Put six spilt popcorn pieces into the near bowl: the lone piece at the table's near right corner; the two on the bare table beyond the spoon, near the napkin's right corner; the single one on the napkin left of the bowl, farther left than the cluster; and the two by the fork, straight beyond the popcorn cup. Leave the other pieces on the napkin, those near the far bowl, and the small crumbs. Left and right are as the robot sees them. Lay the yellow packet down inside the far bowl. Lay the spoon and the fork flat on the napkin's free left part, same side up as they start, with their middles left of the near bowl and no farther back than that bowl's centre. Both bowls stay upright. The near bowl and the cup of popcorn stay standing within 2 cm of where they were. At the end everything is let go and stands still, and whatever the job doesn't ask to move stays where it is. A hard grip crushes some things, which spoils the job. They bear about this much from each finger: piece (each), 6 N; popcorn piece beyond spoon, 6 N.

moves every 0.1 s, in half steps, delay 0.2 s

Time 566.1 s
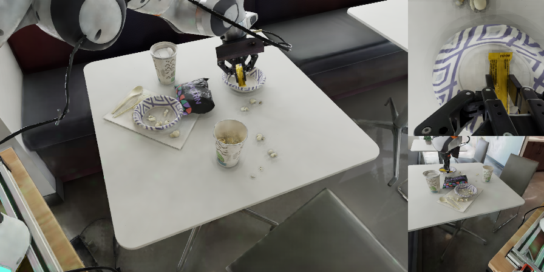C549 R534655448523597499403523496024e447550362

R516512492494500496514
R514510492494500496510
R514508496496500498510
R510504500
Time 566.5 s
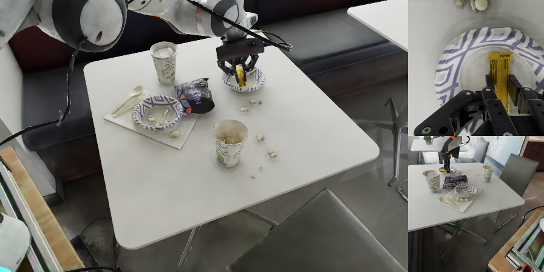C549 R535655447524597498403524495027e447551362

R508500502
R504498504
R500496502
R496498502
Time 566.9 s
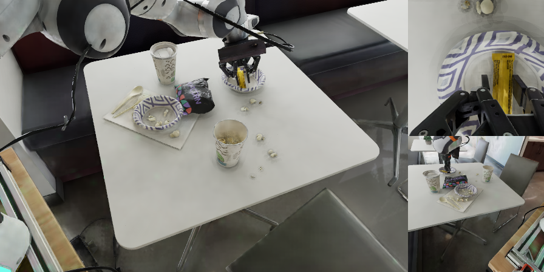C549 R537656447525597496403525495033e448554362

R496498500
R496500500
R496500500
R496500500
R496500500
R496500500
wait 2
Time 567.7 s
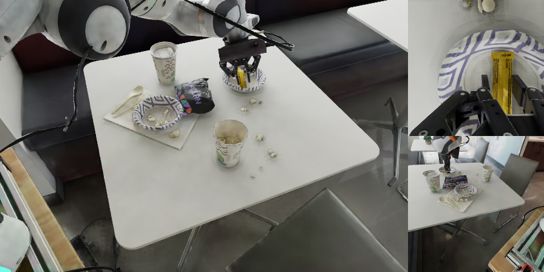C549 R537656447525597497403525495033e448554362

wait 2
R498486496
R498474494
R500446474502506502500
R502422454502510504500
R505412406506522512506
R503410364508530518506
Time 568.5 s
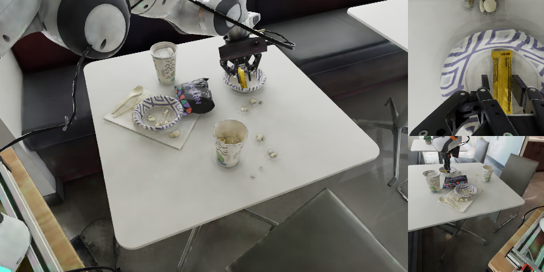C549 R538653447525597497403525497033e448551361

R500432328512540524505
R494452310514546528500
R490478306514548528500
R488496312514548526500
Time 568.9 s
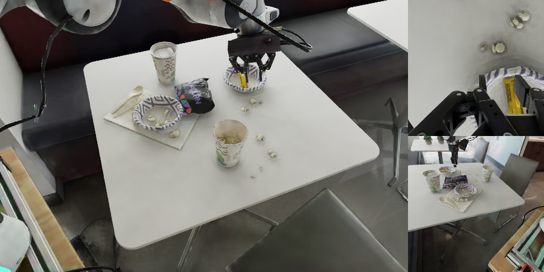C549 R543643429518598496402518512040e451537354

R488514332512542520500
R490522352512536516500
R489530386510524510500
R491532412510516506500
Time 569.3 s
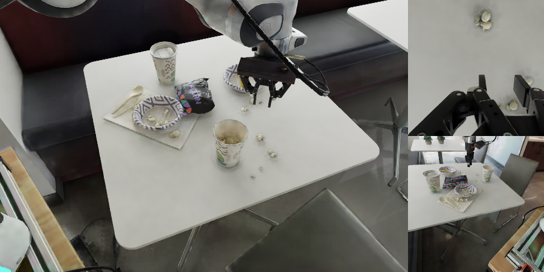C549 R545643401503600496406505535040e454525342

R493526446508508500500
R492520468508502498500
R494506486508500498500
R496498496508498498500
